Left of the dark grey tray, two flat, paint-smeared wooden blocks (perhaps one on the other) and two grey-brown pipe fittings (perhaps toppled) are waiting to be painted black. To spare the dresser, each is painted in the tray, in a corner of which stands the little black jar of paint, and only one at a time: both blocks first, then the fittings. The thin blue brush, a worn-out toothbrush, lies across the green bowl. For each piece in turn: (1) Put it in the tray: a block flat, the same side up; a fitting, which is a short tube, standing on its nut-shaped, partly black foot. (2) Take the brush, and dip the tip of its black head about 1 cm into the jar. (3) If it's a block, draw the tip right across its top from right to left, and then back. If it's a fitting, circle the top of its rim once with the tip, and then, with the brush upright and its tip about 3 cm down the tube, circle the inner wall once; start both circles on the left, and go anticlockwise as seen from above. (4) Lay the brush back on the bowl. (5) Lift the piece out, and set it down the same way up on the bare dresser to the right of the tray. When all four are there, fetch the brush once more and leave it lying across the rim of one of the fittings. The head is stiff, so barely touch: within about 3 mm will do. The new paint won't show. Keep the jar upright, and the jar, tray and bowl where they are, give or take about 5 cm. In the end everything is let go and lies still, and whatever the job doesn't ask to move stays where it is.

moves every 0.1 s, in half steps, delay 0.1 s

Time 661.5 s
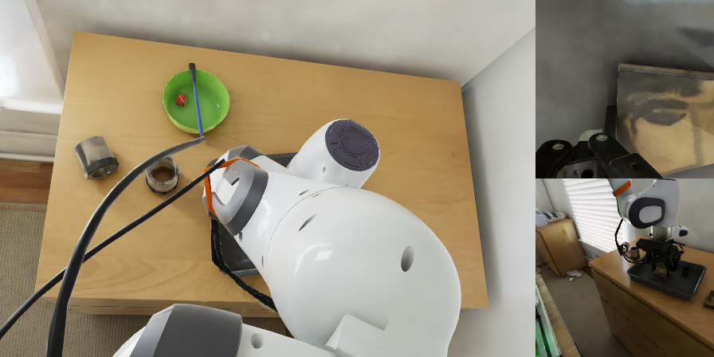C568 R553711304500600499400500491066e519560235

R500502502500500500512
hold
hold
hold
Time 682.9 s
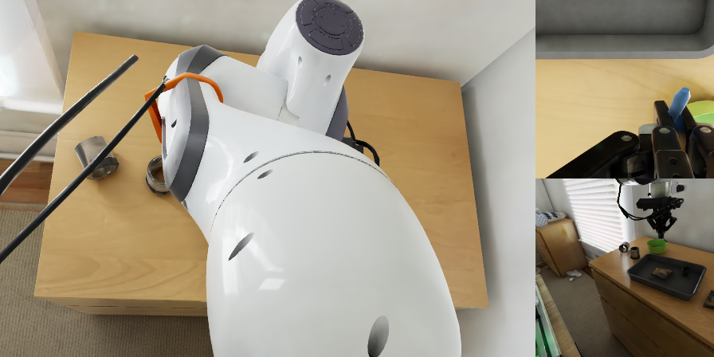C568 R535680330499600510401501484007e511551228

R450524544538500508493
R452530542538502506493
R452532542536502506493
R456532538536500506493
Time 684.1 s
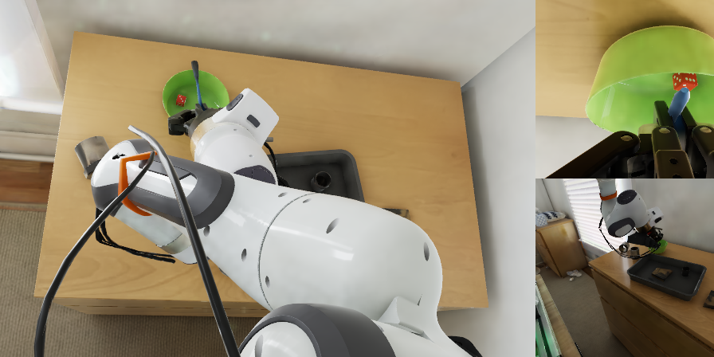C568 R515697347490575565401500485007e535574239

R496512504504500500493
R500514502
R500514502504500500493
R500506502
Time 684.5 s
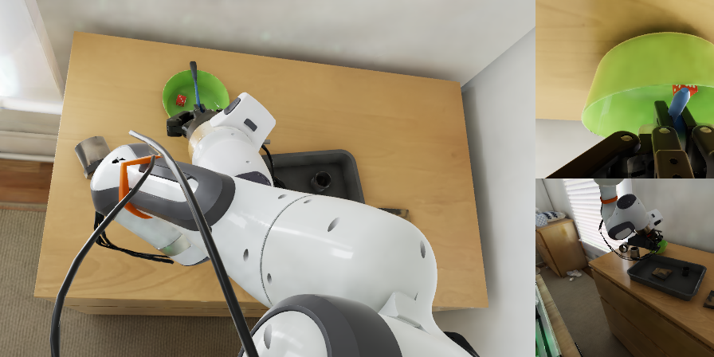C568 R514700348489574567401500484007e537578240

R500504502
R500502500
R500502500502500500514
R500502500502500500514
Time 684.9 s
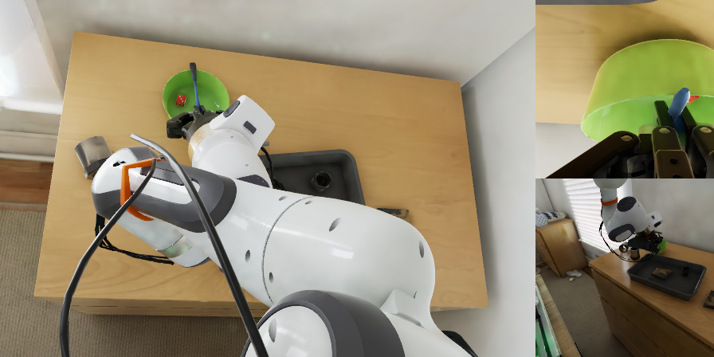C568 R514701348489573567401500484007e538579240

R500500500500500500514
R500498500500500500505
hold
hold
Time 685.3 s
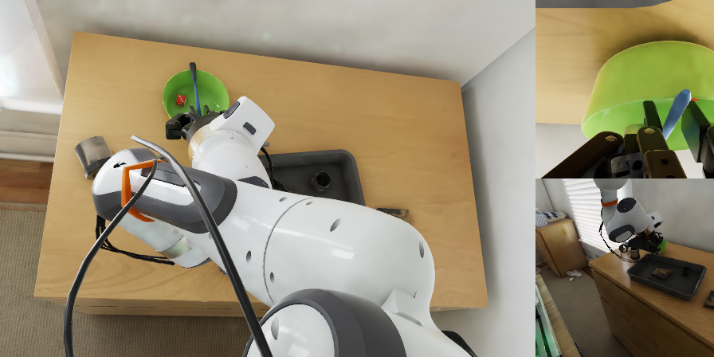C568 R514701348489573567401500484021e538579240

hold
R502476494498502500500
R507454490496502500500
R517452477488500499540
R526470467484500499540
R540494456478502499540
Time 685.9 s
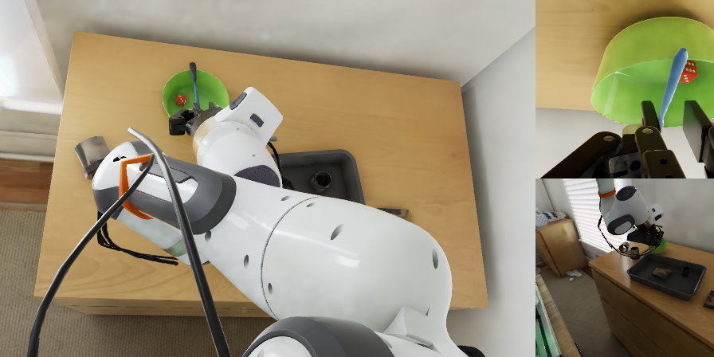C568 R517694345490576564401500485028e534570236

R543504450476504497540
R545506446472504497540
R545504448474502497536
R545508446474502497527
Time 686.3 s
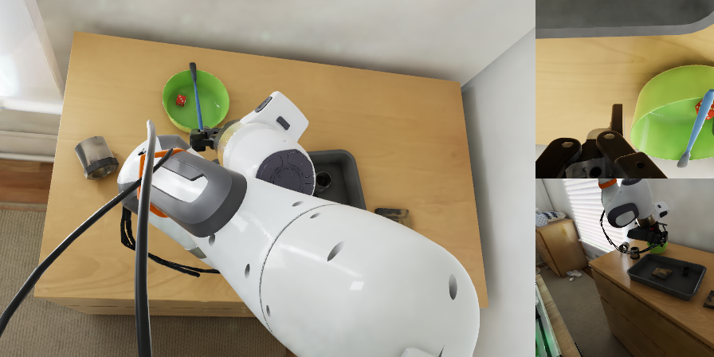C568 R526694335493587550401499487064e528560231

R549510446474502497518
R545508446472504497509
R545504450472504497500
R549506448472502497500
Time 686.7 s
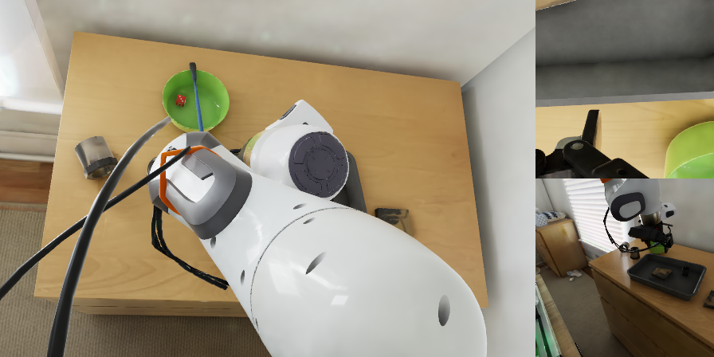C568 R536696324495595532401499489086e521554228

R549508448474502497500
R546508452476502497500
R536504462478502497500
R528504469482502497500
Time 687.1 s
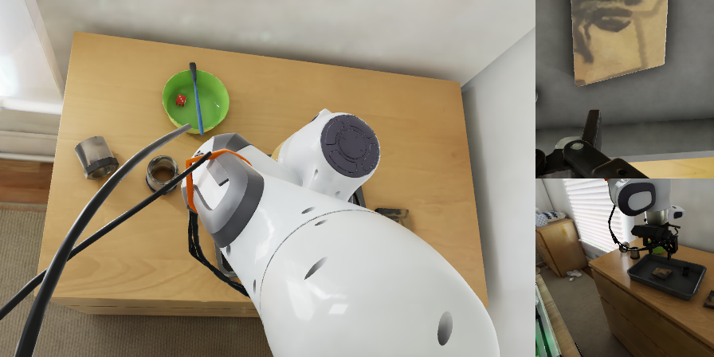C568 R545697313498599515400499491086e518552227

R517502485490500497500
R513502485492500498500
R513502485492500500500
R517502483492500500500
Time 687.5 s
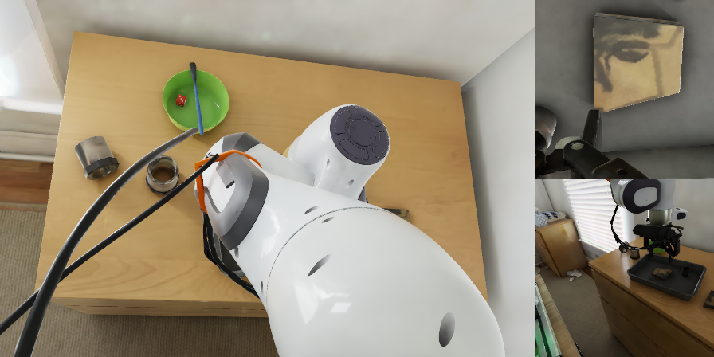C568 R548698310499600508400500491086e517552227

R515500489494500498500
R511502489494500498500
R509502488494502500500
R511500489494500500500
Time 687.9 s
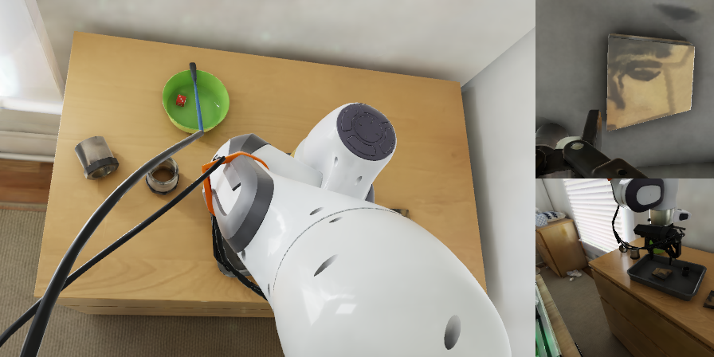C568 R551698306500600503400500492086e518552227

R512500491494500500500
R506502494
hold
hold
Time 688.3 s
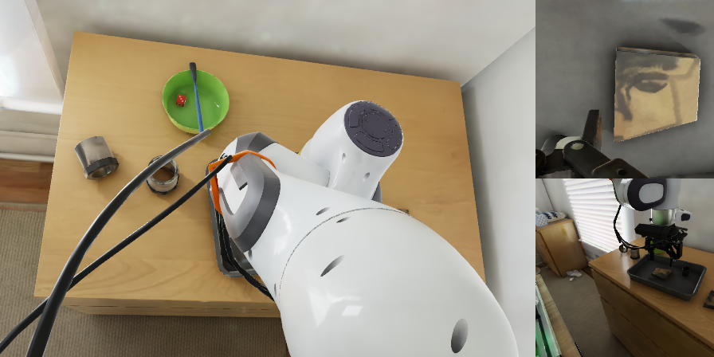C568 R553698304499600500400499492086e518552227

hold
R502524502
R502540502
R504548502
R504524502
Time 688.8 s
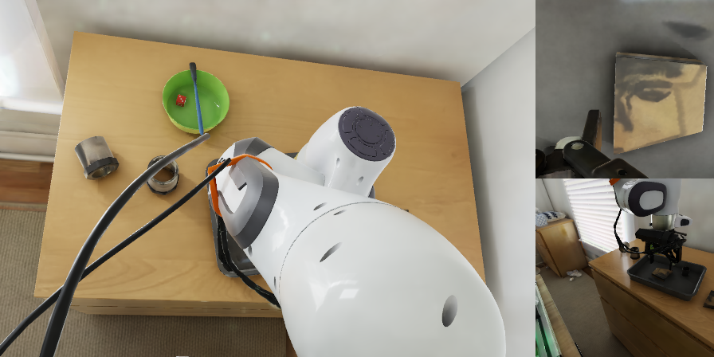C568 R553703304499600500400499492086e519555230

R502514502
R500516502
R500524500
R502520502
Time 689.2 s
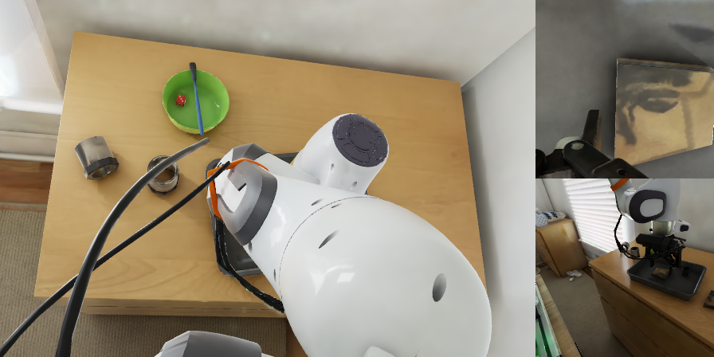C568 R553707304499600500400499492086e520557232

R502514502
R502512502
R500516502
R500514500
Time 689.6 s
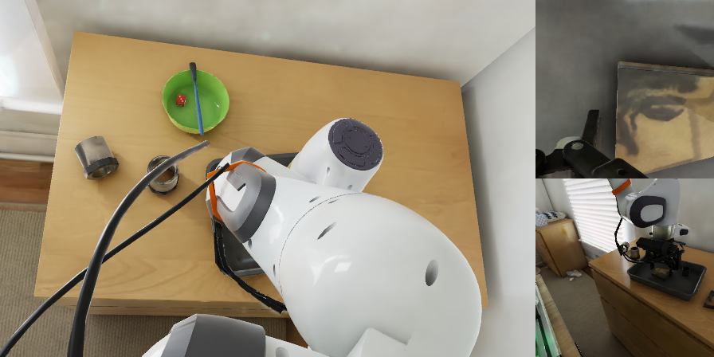C568 R553710305499600500400499492086e521559234

R500506500500500498460
R502502502500500498460
R500500500500500500460
R500500500500500500460
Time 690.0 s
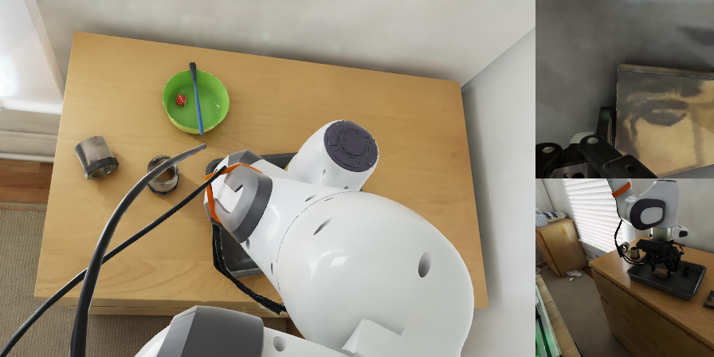C568 R553712305500600500400500492070e521560235

R502500500500500500460
R500500500500500500460
R500500500500500500460
R502474500
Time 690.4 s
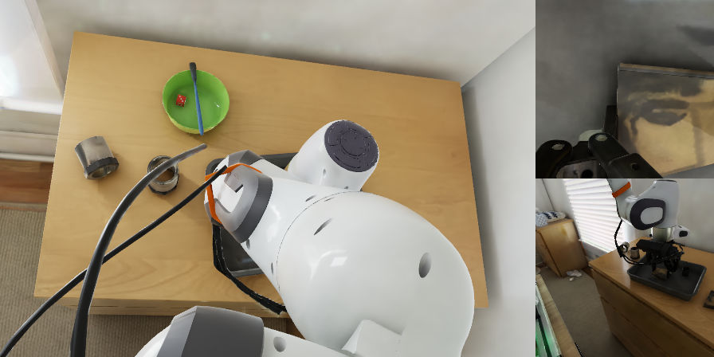C568 R553712305500600500400500492066e521560234

R504446502
R512434503
R518444503
R530468510
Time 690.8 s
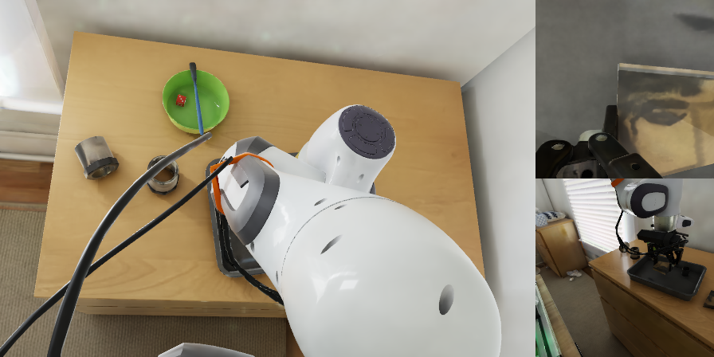C568 R555702306500600500400500492066e520556231

R537474516
R549480521
R557492523
R563502527
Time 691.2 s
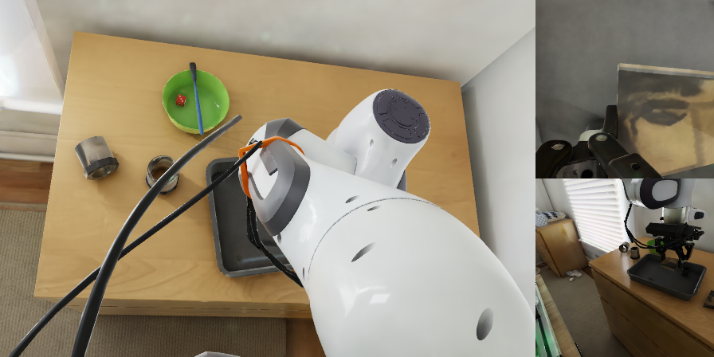C568 R563697309501600500400501492066e522556230

R563502529
R563498529
R563500529
R563502529
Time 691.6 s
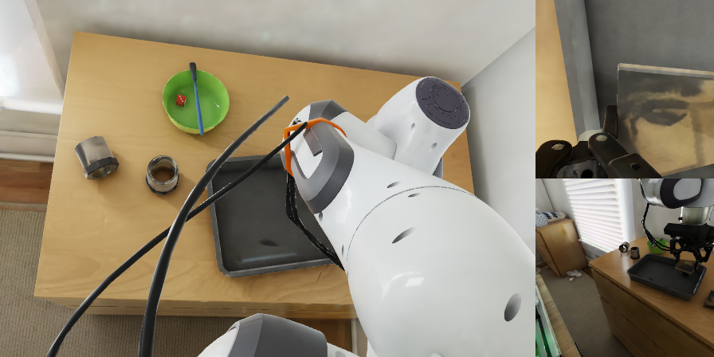C568 R577697315501600500400501492066e527562233

R564502531
R564500531
R564500531
R561504529
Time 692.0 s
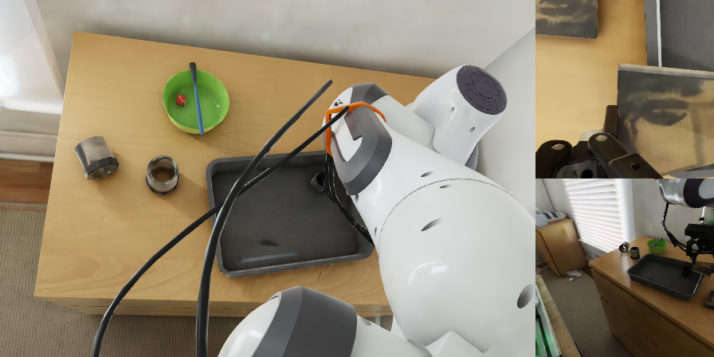C568 R590698320501600500400501492066e533570236

R559506527
R549514525
R543522522
R529534518
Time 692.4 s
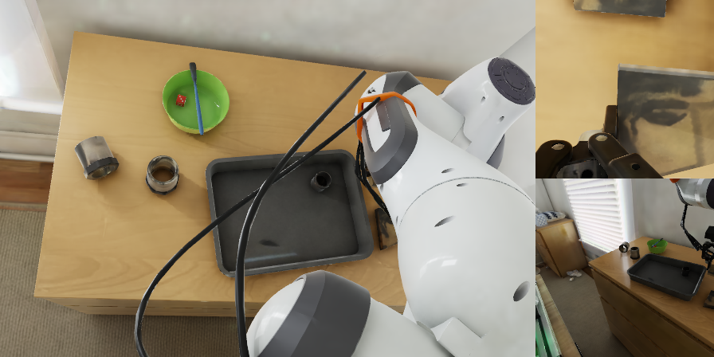C568 R600699325501600500400501492066e538578239

R521536511
R514526507
R508520506
R504518504
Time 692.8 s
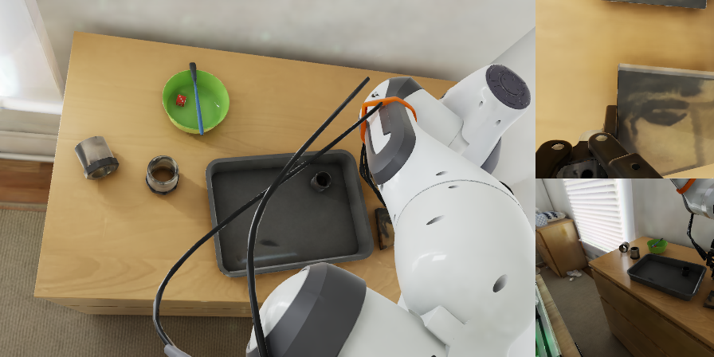C568 R605707327500600500400500492066e542587242

R500520502
R502516504
R502512504
R502512502
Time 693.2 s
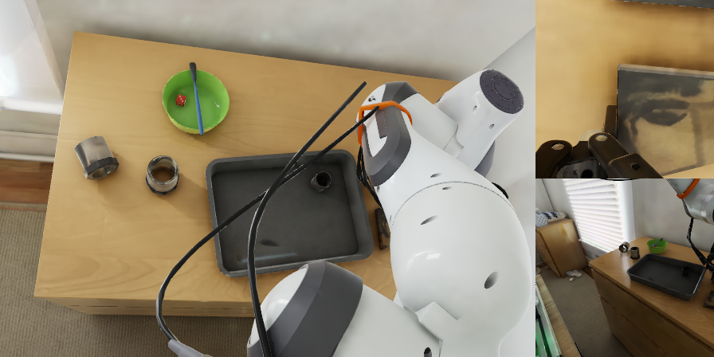C568 R606710327500600499400500492066e542590242

R502510502
R502506502
R502506502
R500504502500498500518
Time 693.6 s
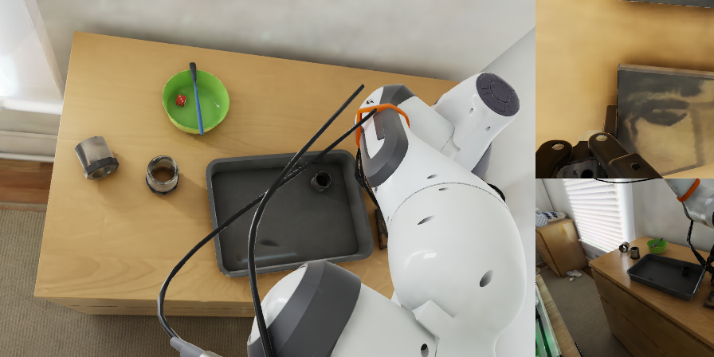C568 R606712327500600499400500492066e542591243

R500502502500498500518
R500500502500500500518
R500500502500500500512
hold
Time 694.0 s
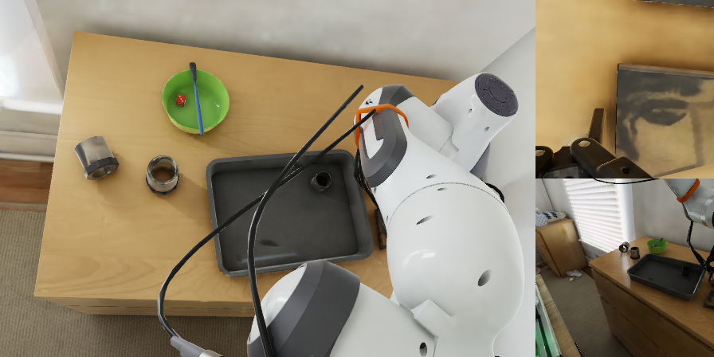C568 R606713328500600499400500491083e543592243

hold
hold
R500472500
R500442500
R490428497
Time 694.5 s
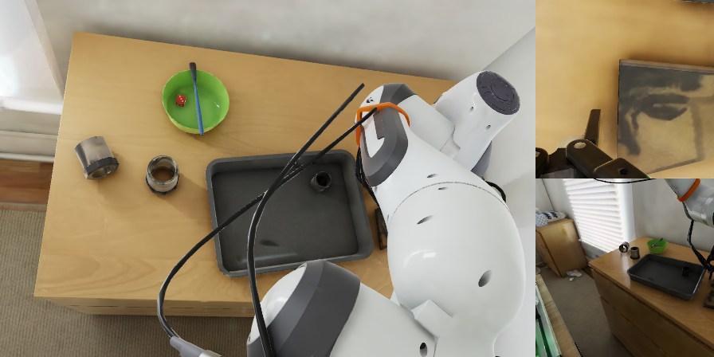C568 R606710328501600500400501491084e542590242

R482438493
R470462492
R464468494
R452474494500498500492
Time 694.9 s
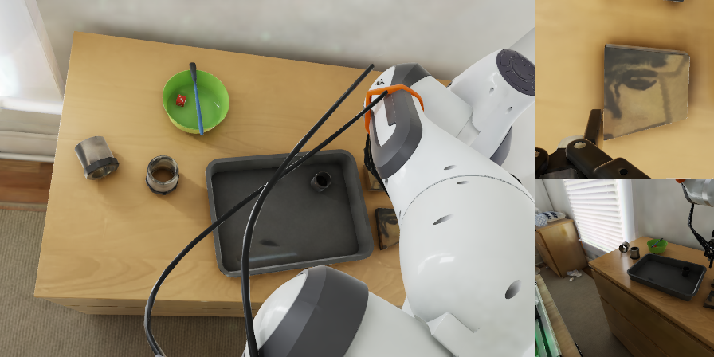C568 R602698328500600499400500491084e539581240

R444482493500498500491
R436494491500500500494
R432496491
R430496490
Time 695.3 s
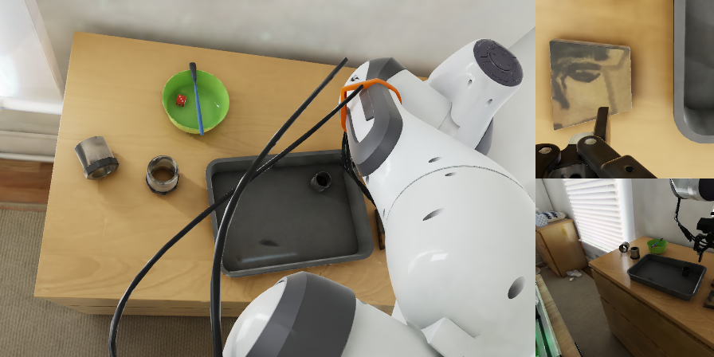C568 R592695327499600499400499490076e535574239

R430496490502498498500
R430498488
R430498488
R430496490
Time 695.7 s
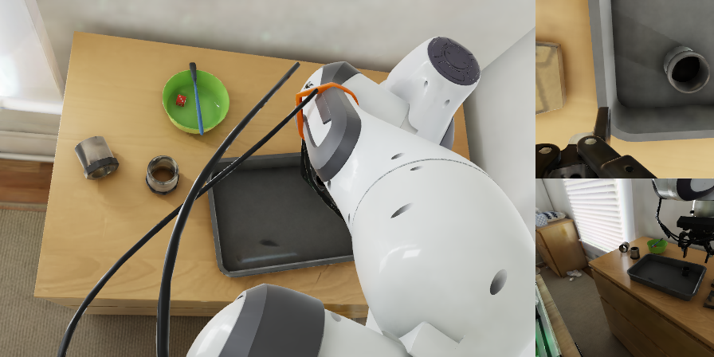C568 R576694325500600499401500489076e528566237

R430496490
R430498490
R432498491500498500500
R432498491
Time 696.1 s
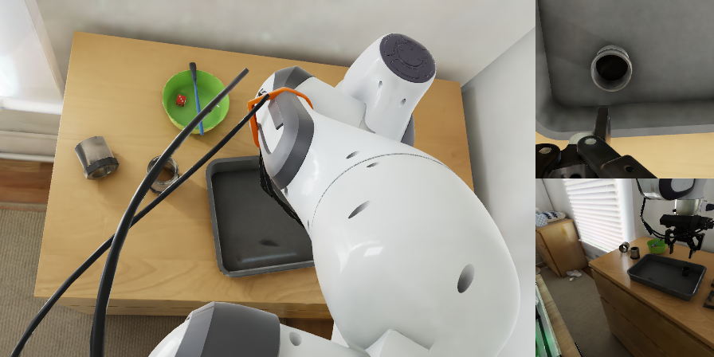C568 R561694324500600499401500489076e522561235

R432498491
R430498488
R430496490
R432496491500498498500
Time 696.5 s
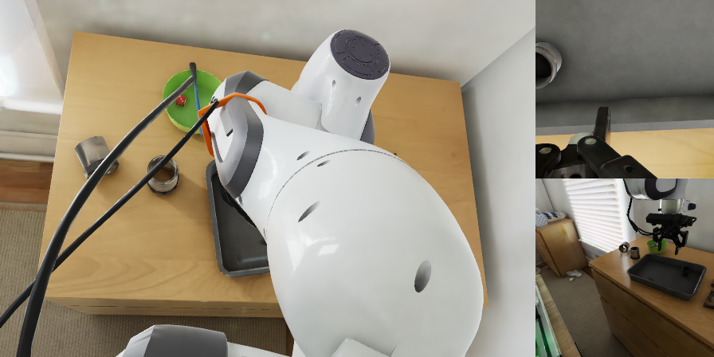C568 R547694323499600499401499488076e517558234

R432496491
R430498490
R432498491
R432498491502498500500
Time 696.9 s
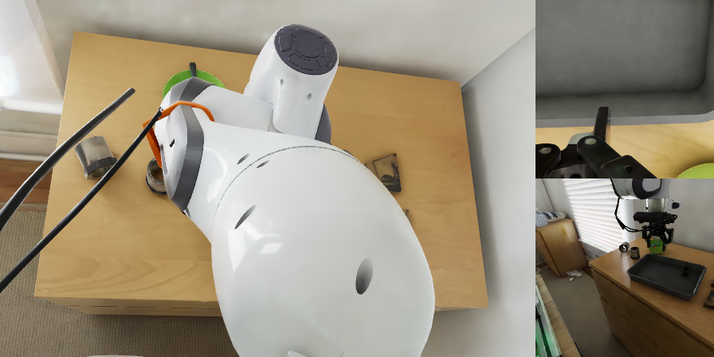C568 R532693322500600499401500487076e512555232

R432498491
R432496489
R432496491
R438496491
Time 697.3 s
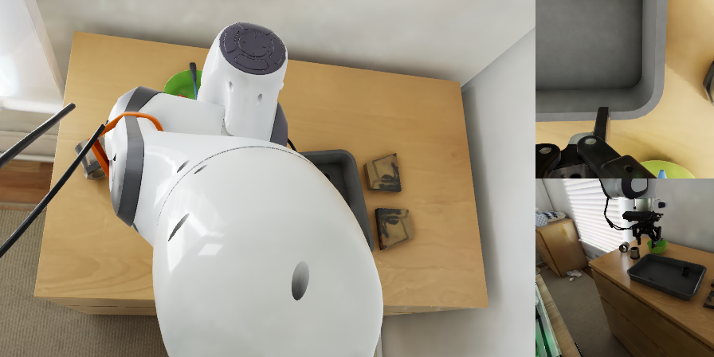C568 R518693320500600499401500485076e507552231

R448498493
R462498494
R480498495
R482498495
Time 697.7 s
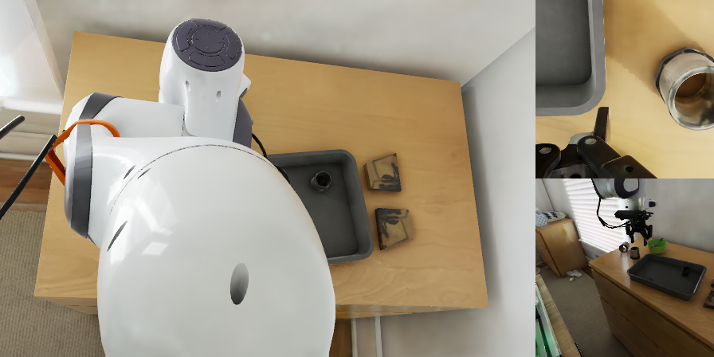C568 R508692320500600499401500486076e504551230

R482498495500498500500
R476500495
R480500495
R488498495
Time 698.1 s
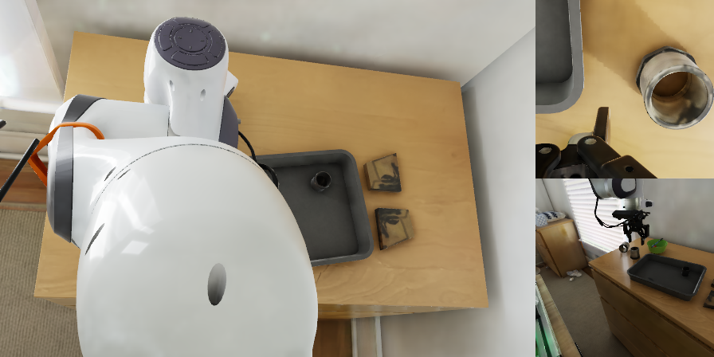C568 R503692319500600499401500484076e502551230

R486498495
R486498495
R486498495
R492498498
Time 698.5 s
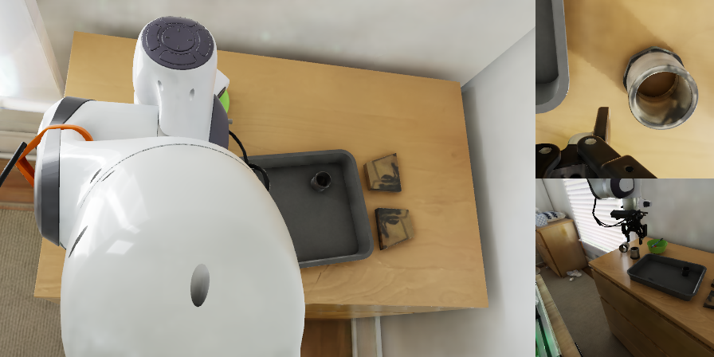C568 R501692319500600499401500484076e502551230

R498500496
R500500496
hold
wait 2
R504518498
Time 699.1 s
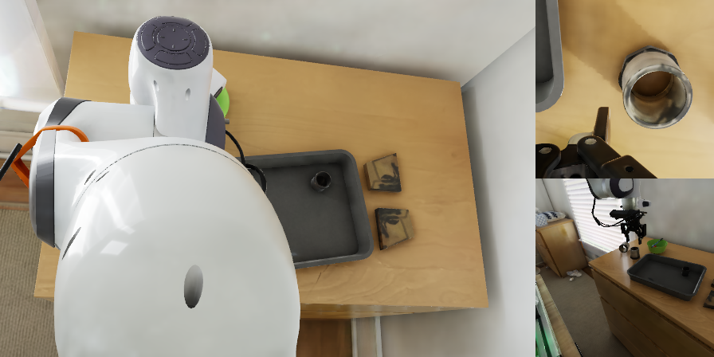C568 R500692319500600499401500485076e501551230

R504534498
R506542500
R504524502
R502512504
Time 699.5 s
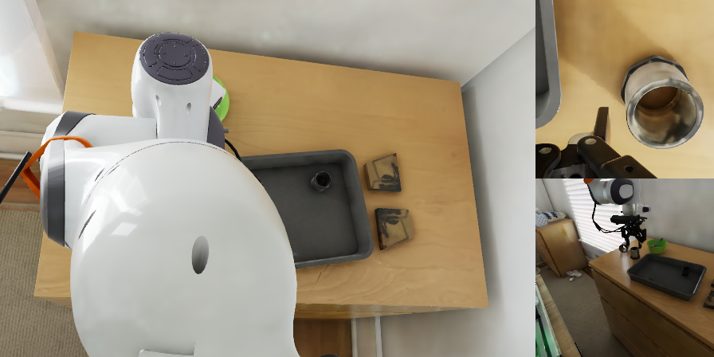C568 R501698318500600499401500485076e502553232

R500514502
R500520502
R500520504
R502514504
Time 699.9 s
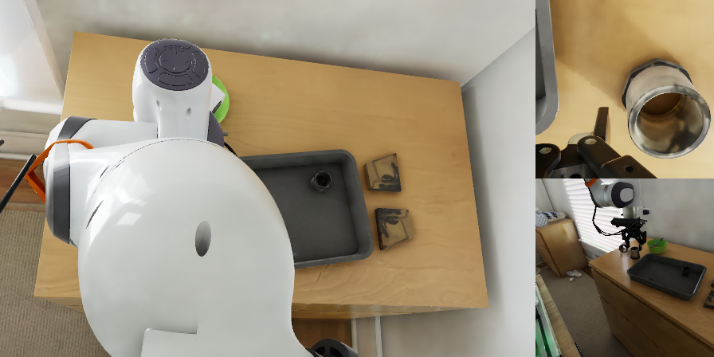C568 R501701318500600499401500485076e502555234

R500514502
R500516502
R500512502500500498460
R502506502500500498460
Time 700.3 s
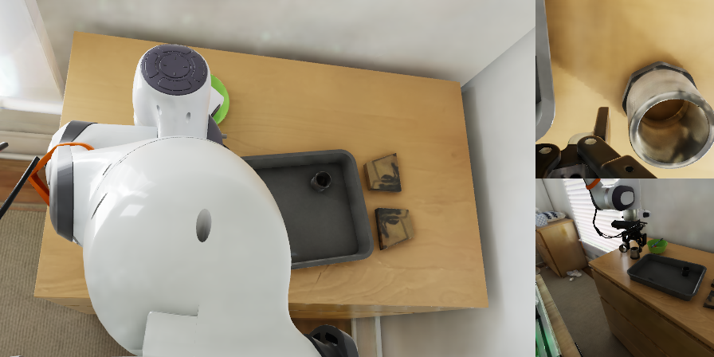C568 R501704318500600499401500485075e502556236

R500500504500500500460
R500500502500500500460
R500500502500500500460
R500500496500500500460
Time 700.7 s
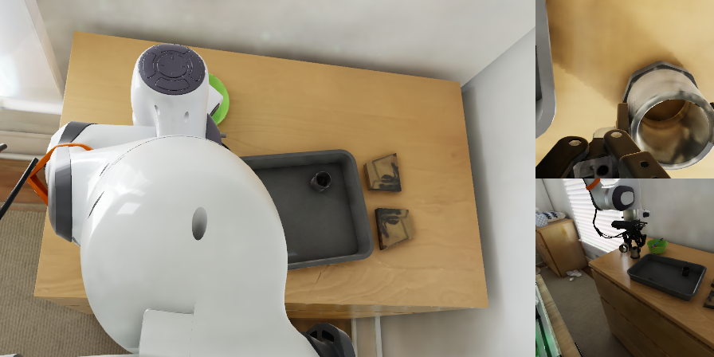C568 R501703319500600500401500485053e502556236

R500500498500500500460
hold
hold
hold
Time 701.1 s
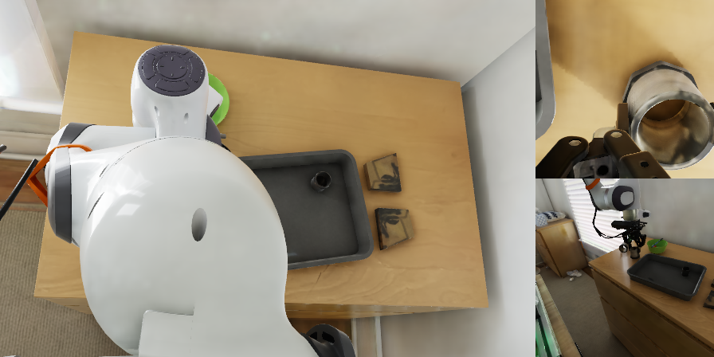C568 R501703318500600500401500485053e502556235

hold
R500470500
R500442500
R504428496
R508440490
R520462491
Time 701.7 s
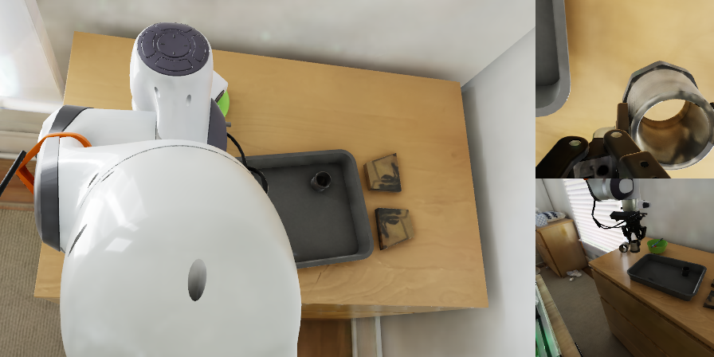C568 R502692318501600500401501485053e502551229

R527468489
R537478486
R543486484
R555500483
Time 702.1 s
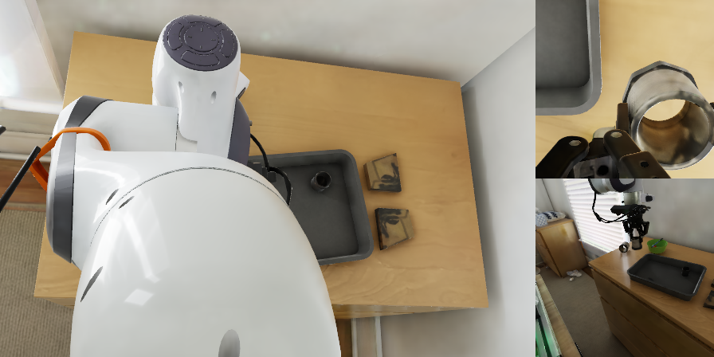C568 R508686316501600500401501485053e503547225

R559506481
R561510479
R561508481
R563508481
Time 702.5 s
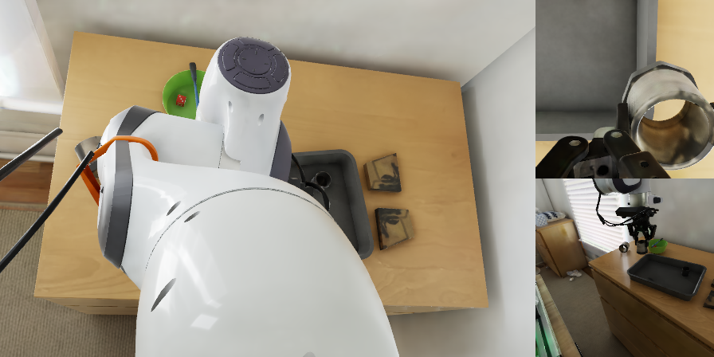C568 R521688312501600499401501485053e507547223

R563508481
R563510481
R563512483
R563512483
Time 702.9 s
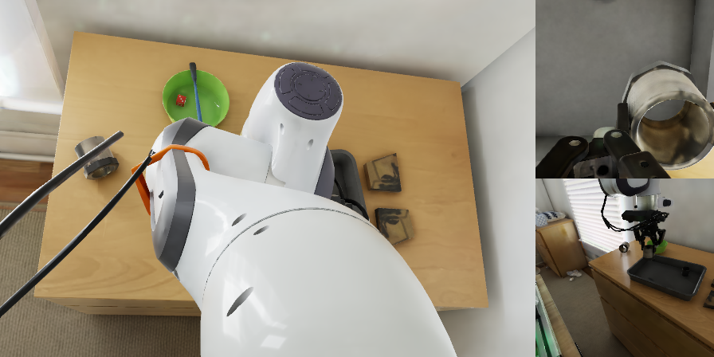C568 R535689307501600499401501485053e511547222

R563512483
R559512485
R555516487
R532512494
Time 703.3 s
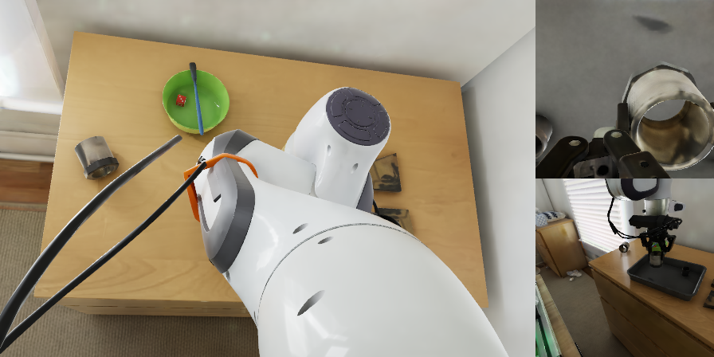C568 R548691303501600499401501485053e515548223

R522518497
R518522499
R522526497
R518526499
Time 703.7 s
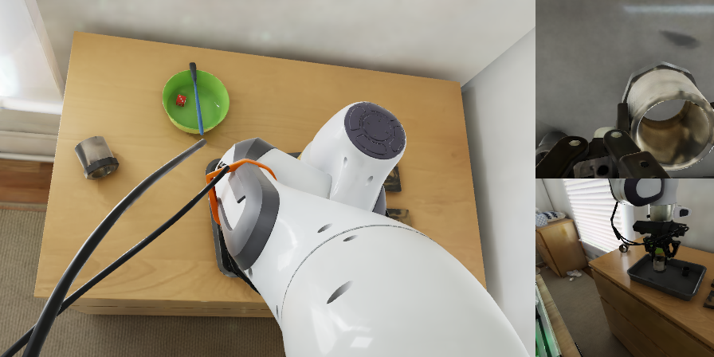C568 R553695302501600499401501485053e517550224

R506520502
R502518504
R504516502
R504514502
